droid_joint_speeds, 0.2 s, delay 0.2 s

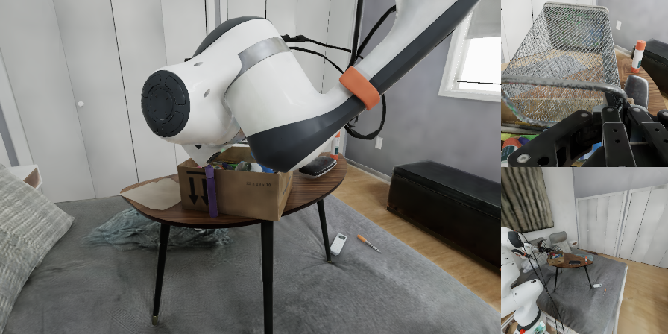R joints 66 22 -17 -106 -68 94 -57, 554 281 188, 63 -74 -22, -75 -66 5, 6. Camera 36 612 292, 82 -49 -31, -52 -85 -3

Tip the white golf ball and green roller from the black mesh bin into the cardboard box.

[0.01, 0.00, -0.01, -0.01, 0.00, 0.00, 0.00, 1.00]
